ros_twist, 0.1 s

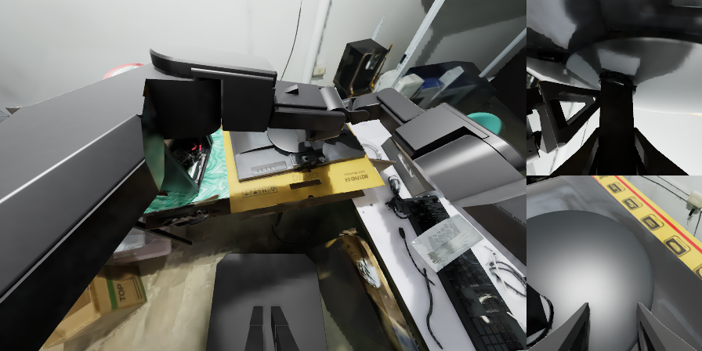R 706 -154 176, 30 76 -58, 94 -35 2, 42. L 629 -120 222, 71 -4 -70, -15 97 -20, 28. Base. Camera 218 27 627, 49 0 -87, 1 -100 1

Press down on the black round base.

right_twist: {linear: {x: -0.047, y: -0.013, z: -0.011}, angular: {x: 0.01, y: 0.06, z: 0.02}}
right_gripper: {position: 0.042}
left_twist: {linear: {x: -0.017, y: 0.022, z: -0.006}, angular: {x: 0.00, y: 0.00, z: 0.00}}
left_gripper: {position: 0.000}
cmd_vel: {linear: {x: 0.000, y: 0.000}, angular: {z: 0.00}}
